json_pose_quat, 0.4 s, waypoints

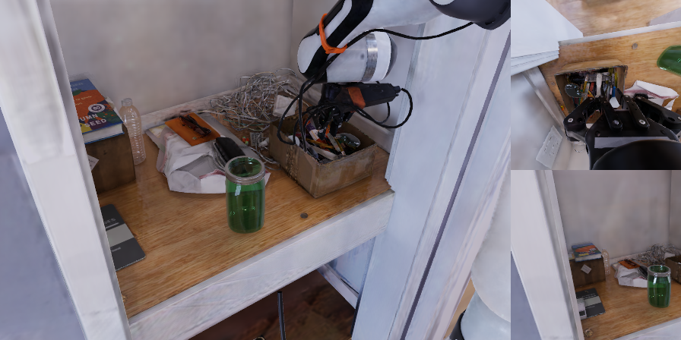R 561 -200 162, 15 -3 -99, 19 98 0, 31. Camera -81 509 756, 64 -48 -60, -60 -80 0
{"arm": {"position": [0.561, -0.200, 0.162], "rotation": [0.077, 0.094, 0.993, -0.007], "gripper": 0.031}}

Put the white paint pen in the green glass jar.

{"arm": {"position": [0.571, -0.221, 0.153], "rotation": [0.071, 0.077, 0.994, -0.009], "gripper": 0.030}}
